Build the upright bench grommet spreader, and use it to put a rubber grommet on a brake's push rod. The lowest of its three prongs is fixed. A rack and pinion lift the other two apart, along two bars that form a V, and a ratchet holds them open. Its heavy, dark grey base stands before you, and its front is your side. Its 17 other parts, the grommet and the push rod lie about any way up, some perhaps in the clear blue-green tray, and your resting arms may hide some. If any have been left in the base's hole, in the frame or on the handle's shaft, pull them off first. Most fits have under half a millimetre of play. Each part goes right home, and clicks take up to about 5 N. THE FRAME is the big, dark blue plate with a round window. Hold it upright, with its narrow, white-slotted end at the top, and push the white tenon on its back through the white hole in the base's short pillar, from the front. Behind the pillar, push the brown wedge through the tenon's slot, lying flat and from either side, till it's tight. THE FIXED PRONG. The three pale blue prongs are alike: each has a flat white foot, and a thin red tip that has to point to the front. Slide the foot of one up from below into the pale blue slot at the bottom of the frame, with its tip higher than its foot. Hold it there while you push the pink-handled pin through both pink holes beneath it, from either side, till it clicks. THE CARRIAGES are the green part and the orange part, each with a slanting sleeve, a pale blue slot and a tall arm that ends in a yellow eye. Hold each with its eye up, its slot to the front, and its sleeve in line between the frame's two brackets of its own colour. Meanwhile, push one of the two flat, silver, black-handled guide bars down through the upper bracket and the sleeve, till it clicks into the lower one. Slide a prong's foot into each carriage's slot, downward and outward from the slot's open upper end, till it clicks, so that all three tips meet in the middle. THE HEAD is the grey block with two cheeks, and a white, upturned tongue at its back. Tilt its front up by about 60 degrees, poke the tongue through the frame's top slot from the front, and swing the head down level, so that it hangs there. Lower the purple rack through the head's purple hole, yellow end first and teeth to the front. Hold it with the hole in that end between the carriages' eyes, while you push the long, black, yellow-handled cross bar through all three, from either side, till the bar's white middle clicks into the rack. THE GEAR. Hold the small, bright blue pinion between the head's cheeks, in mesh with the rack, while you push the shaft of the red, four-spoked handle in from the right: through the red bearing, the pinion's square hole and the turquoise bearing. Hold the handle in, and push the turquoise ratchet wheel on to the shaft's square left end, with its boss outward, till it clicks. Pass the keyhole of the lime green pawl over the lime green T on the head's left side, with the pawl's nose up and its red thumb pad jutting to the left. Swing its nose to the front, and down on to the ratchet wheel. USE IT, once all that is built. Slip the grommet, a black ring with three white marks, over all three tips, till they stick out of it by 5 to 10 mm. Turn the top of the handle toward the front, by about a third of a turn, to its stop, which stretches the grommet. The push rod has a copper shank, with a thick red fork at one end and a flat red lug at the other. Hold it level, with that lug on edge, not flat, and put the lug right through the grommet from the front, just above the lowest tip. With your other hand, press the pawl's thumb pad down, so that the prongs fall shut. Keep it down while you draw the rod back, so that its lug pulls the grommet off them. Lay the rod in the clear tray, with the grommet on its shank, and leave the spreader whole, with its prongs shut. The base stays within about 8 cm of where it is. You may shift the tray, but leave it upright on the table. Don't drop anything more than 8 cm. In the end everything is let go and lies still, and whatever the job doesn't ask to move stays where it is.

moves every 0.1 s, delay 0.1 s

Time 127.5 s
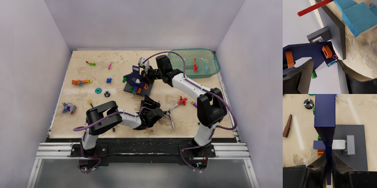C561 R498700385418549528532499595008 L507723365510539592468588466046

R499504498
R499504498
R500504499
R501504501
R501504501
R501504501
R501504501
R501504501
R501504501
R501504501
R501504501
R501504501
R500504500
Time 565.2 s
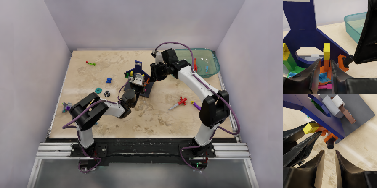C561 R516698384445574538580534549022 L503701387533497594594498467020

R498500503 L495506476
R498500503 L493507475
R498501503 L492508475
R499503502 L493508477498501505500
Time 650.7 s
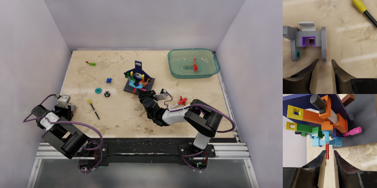C561 R502712372489523597550586485017 L393731342513571569598500481023

L498505508
L499504508
L499504508
L499504508
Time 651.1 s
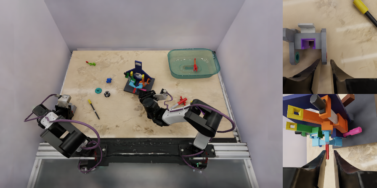C561 R502712372489523597550586485017 L393732343513571569598500481019

L499504508
L499504508
L499503508
L499503508
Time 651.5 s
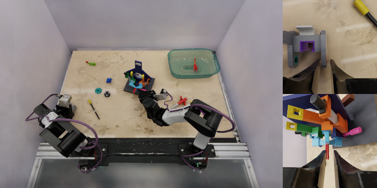C561 R502712372489523597550586485017 L393733344513571569598500481019

L499503508
L499504508
L499504507
L499503507
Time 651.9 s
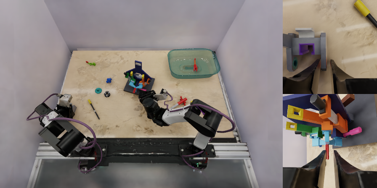C561 R502712372489523597550586485017 L393734345513571569598500481019

L498502506
L498501506
L498501505
L499500505
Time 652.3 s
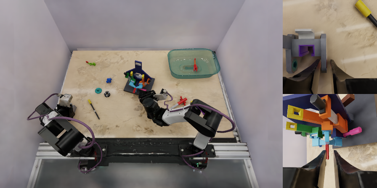C561 R502712372489523597550586485017 L393735346513571569598500481019

L499500505
L499500504
L499500502
hold
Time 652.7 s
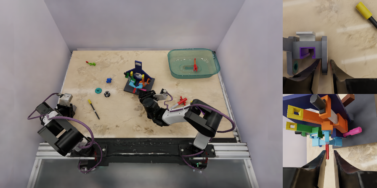C561 R502712372489523597550586485017 L393735347513571569598500482019

hold
hold
hold
L501500500500500500481
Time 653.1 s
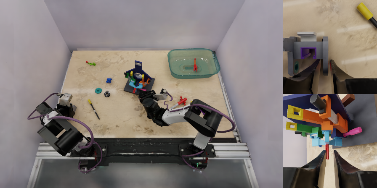C561 R502712372489523597550586485017 L393735347512571570598501482019

L501500500500500500481
L500500500500500500489
L501500500500500500493
L501500500500500500493
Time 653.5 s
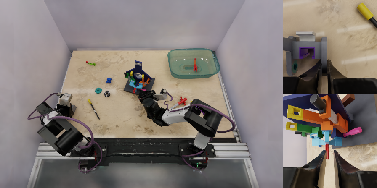C561 R502712372489523597550586485017 L393735347512571570598501483008

L501500500500500500493
L501495500
L501489500
L501484500
L500478500
L497479502
L494481505
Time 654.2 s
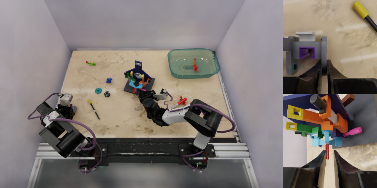C561 R502712372489523597550586485017 L395734345513572568598498483008

L493484506503500502493
L493486506503500502493
L493486506503500503493
L492486506503500503493
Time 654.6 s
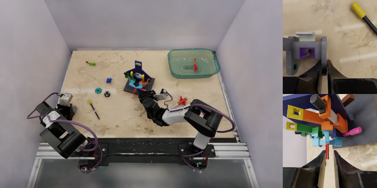C561 R502712372489523597550586485017 L395733345514572568598498483008

L493487506503500503493
L494491505502500502493
L498496502
hold
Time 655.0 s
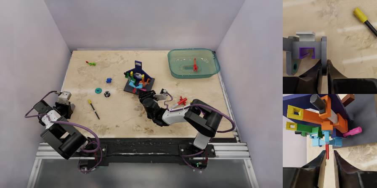C561 R502712372489524597550586485017 L393729347511571569598501483008

hold
hold
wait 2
L500492500
L500484500500501500493
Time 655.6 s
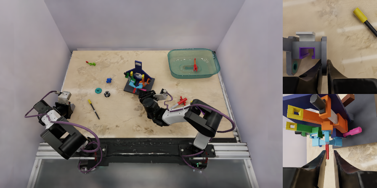C561 R502712372489524597550586485017 L393729347512571569598501483008

L500475502495502504493
L501470503491504507493
L504474501484507510493
L507481496479508511493
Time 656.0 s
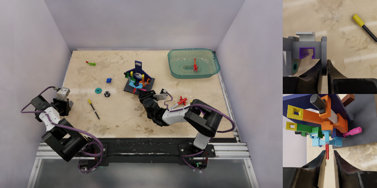C561 R502712372489524597550586485017 L393721349511573567598505480008

L509490488475508512493
L509497483473508513493
L509503479471508513493
L508506476470508514493
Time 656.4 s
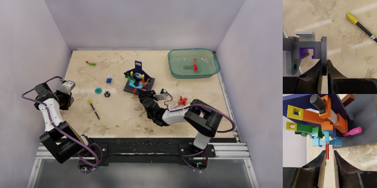C561 R502712372489524597550586485017 L396714350507584553594512469008

L507508474471509514493
L506509473471509515493
L505511471472509515493
L505512470472510515493
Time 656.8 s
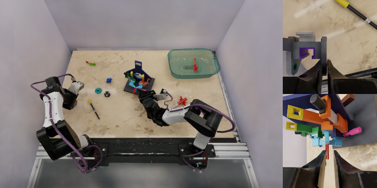C561 R502712372489524597550586485017 L401714346502595531589513456008

L504512469472510516493
L502511468472510516493
L501511467472510517493
L499510465473510517493
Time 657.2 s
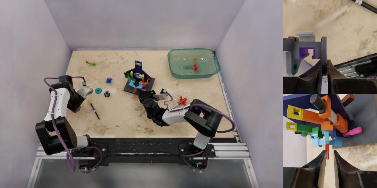C561 R502712372489524597550586485017 L405717340493599510580511442008

L497509464473511518493
L496510462473511519493
L495511459472512520493
L493510458471512521493
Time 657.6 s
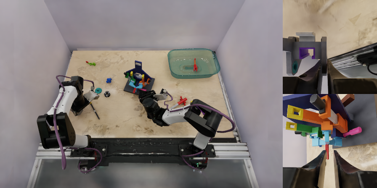C561 R502712372489524597550586485017 L407719336481598495571510430008

L491507460472513522493
L488505463474514523493
L487509466476514522493
L485513469478513522493
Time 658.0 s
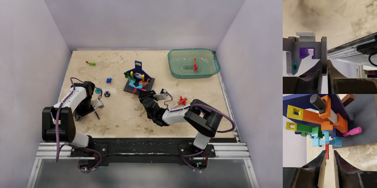C561 R502712372489524597550585485017 L408723329465592480559505420008

L485514475483509518493
L486513483488506514493
L487507489493504510493
L488503491495504509493
